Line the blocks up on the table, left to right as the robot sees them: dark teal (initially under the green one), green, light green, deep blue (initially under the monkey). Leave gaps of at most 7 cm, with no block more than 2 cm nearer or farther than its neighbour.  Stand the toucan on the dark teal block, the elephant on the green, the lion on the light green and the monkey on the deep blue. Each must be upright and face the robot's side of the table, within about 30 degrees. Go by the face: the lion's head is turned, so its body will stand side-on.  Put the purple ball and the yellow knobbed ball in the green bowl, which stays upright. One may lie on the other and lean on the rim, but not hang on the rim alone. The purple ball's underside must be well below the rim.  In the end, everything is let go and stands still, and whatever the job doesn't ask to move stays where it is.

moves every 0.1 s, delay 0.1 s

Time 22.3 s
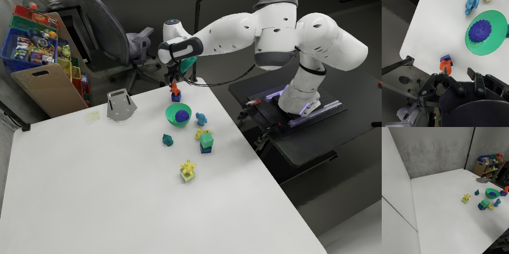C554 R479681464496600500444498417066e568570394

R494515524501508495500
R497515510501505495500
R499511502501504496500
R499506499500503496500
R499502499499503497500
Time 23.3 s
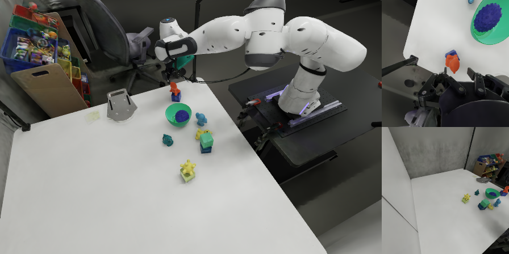C554 R477684472499600500437500422066e564575401

hold
hold
hold
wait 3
R501505499501504500500
R501509498501508500500
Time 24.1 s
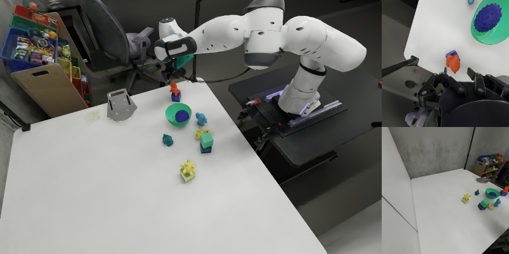C554 R477684473501600500437500423066e564575402

R501520498501507500500
R500528499501505501500
R498530501501503501500
R496529503501502503500
R494524504501502503500
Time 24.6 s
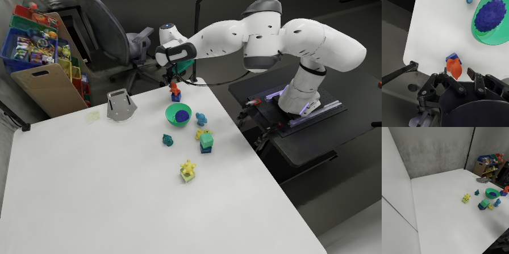C554 R479691471503600500432502426066e563578401

R492519504500501504500
R492512503500501504500
R491506503500501504500
R492502502500501504500
R492501502500501504500
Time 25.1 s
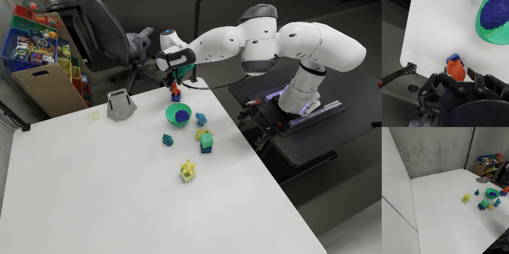C554 R480697472504600500432503427066e562582402

R493499502500501504460
R493498502500501504460
R495498502500501503460
R496498502500500503460
R496499502500500502460
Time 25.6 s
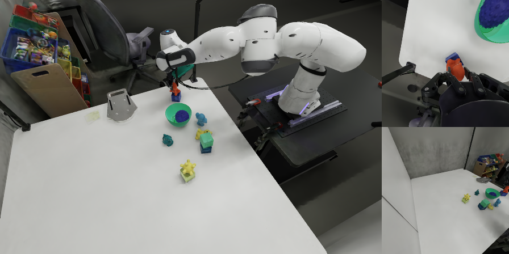C554 R479696472502600500432502427041e562582402

R496499502500500502464
R497489501500501502466
R498479500500501502466
R506470494500506502466
R515464486499511502490
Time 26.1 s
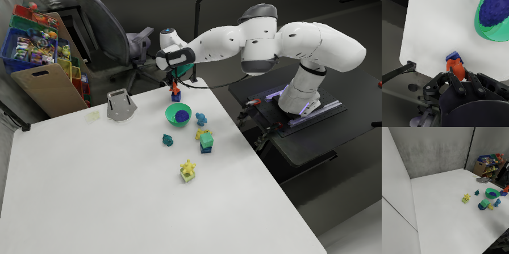C554 R478695473501600502431502427035e562581401

R535472471498522501490
R552482459498530501490
R566499450498537501490
R573512447499541501490
R570524454500538501490
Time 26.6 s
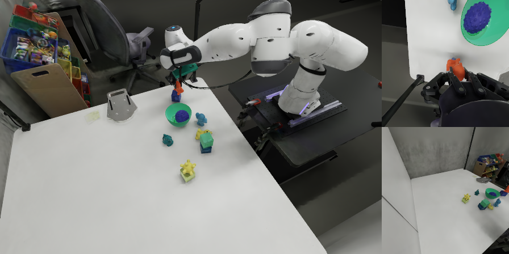C554 R487690464501600501412501452035e568575391

R564530462500534501490
R549533475500525502490
R536535484500519502490
R522528494500512502490
R513523500500507502490
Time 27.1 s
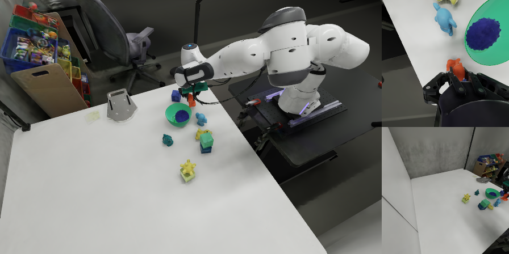C554 R505703450501600501401501485035e575575378

R507516504501504501490
R504513505
R502508505
R499504504
R498502503
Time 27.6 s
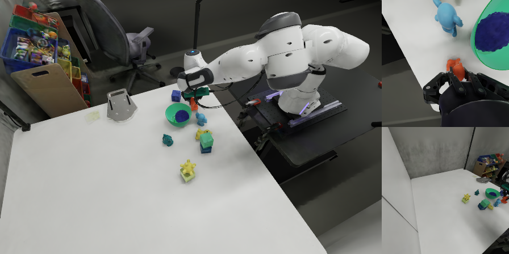C554 R508709450502600501401502488035e574577378

R498500503
R499500503500501502525
R499500503500501502525
R500500503500500502525
R501500502500500501517
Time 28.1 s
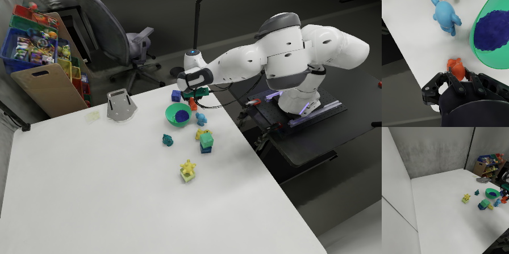C554 R507709450501600501401501490046e574578378

R502500501500499500509
R502500500
R502499500
R502499500
R502499500
R502499500
R502499500
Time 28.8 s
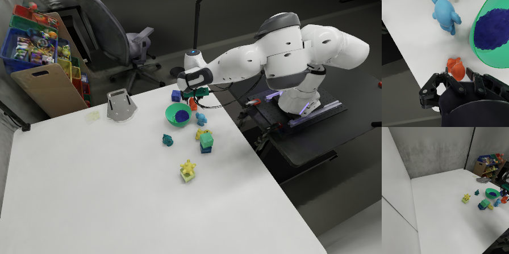C554 R507709451500600501401500490060e573578378

hold
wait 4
R500489499
R500479499
R500468498
R502460496
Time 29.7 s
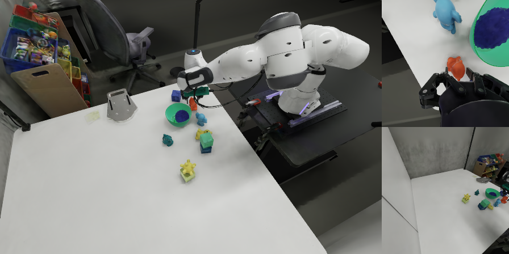C554 R506708452500600502401500489060e574577378

R496462500498503499500
R490468505498506499500
R474481518497511498511
R460492529497515498511
R448503538497517497514
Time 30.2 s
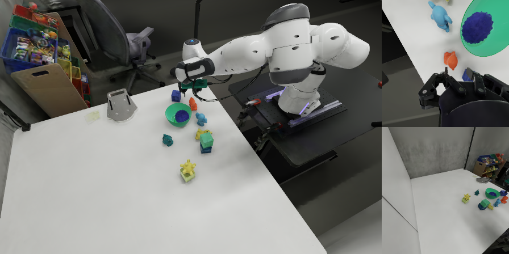C554 R502697455498600502400498493066e574573379

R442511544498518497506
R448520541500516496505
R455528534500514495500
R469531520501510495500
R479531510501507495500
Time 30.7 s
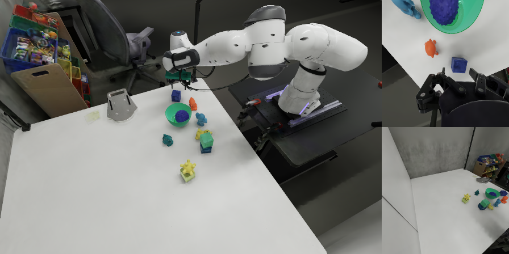C554 R485698469496600499401496511077e565580394

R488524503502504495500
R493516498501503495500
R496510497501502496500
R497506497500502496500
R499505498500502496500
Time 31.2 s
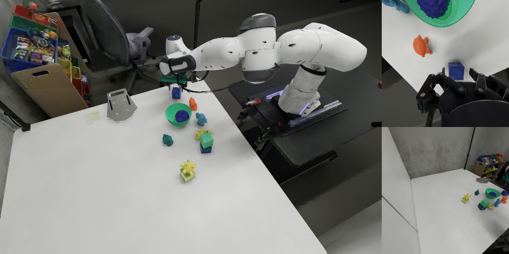C554 R481703471497600500401497514077e562587398

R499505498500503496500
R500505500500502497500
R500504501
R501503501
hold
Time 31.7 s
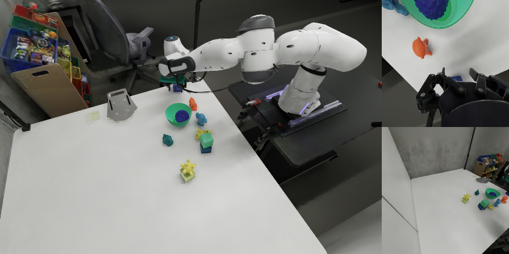C554 R480704471500600500401500516077e562588399

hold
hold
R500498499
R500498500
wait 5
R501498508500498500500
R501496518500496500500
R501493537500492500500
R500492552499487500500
